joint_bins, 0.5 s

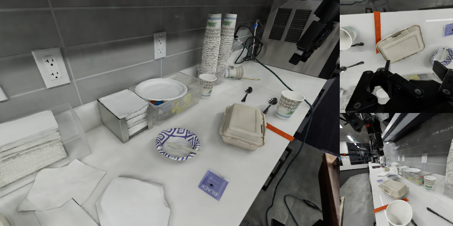R joints -8 -42 -9 -147 -1 117 2, 368 -109 304, 20 4 -98, 30 95 10, 89. Camera 431 503 455, 42 -70 -57, -85 -53 3

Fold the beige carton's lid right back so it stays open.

132 173 104 93 213 203 170 255
